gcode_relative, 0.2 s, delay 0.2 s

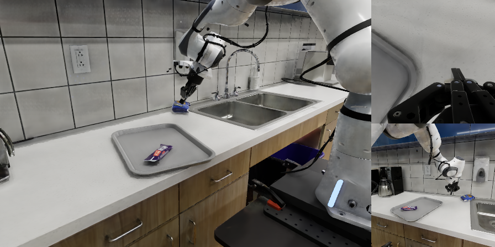R 760 -114 112, 42 23 -88, 35 -93 -8, 0. Camera -122 649 397, 71 -63 -32, -67 -75 0

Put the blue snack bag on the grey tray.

G91 G1 X-14.9 Y21.5 Z3.6 A3.0 B2.2 C5.6 S0.3
